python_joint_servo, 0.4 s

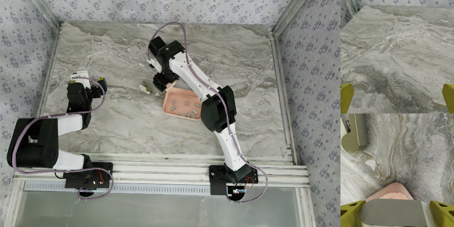R joints 37 134 126 -78 -1 -8, 376 -20 90, 5 5 -100, 71 -71 0, 66. L joints -1 90 22 42 -7 -3, 384 332 72, 89 14 -43, 15 -99 -2, 93. Camera -31 -37 909, 31 0 -95, 3 -100 0
right.servo_j([0.638, 2.338, 2.199, -1.355, -0.009, -0.134])
right.gripper.move(0.066)
left.servo_j([-0.015, 1.570, 0.391, 0.732, -0.124, -0.048])
left.gripper.move(0.093)

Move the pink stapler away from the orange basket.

right.servo_j([0.758, 2.142, 1.931, -1.266, -0.013, -0.128])
right.gripper.move(0.045)
